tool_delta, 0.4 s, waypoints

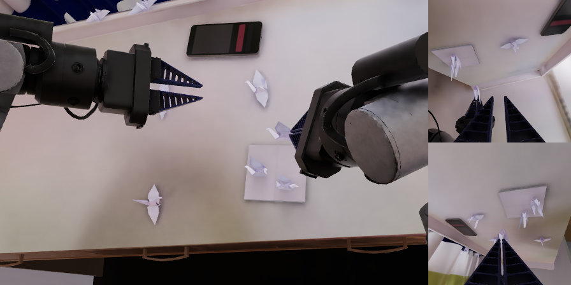R -73 603 233, -43 85 31, -36 15 -92, 5. L -220 572 311, 72 69 8, 7 -18 98, 19. Camera 726, -29 89 35, 95 31 0

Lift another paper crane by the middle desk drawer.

R533536544501510502498 L587528475503527513499
